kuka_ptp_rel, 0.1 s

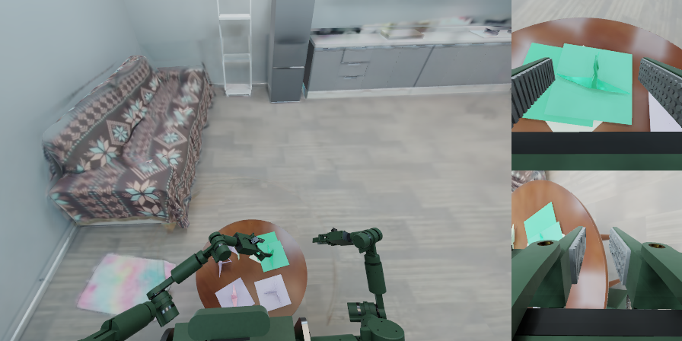R joints 132 -71 84 91 47 -103 -150, 513 -407 127, 37 44 -82, -8 -86 -50, 25. L joints -125 -110 144 -69 -32 61 10, 499 -140 103, 17 -69 -70, -94 -34 11, 83. Camera -62 -45 1274, 69 -4 -72, -6 -100 0

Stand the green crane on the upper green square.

R: GRIP(25.9)
L: PTP_REL {A1 0.31, A2 2.12, A3 -2.96, A4 -3.79, A5 -1.53, A6 3.56, A7 1.47}
L: GRIP(85.2)
